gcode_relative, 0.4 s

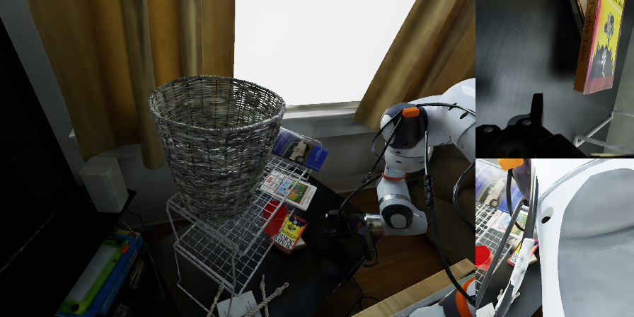R 454 -132 61, 56 66 -50, 32 38 87, 77. Camera 24 455 868, 73 -31 -61, -35 -94 5

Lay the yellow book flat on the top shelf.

G91 G1 X22.6 Y17.9 Z-16.0 A0.0 B-0.1 C0.1 S43.7
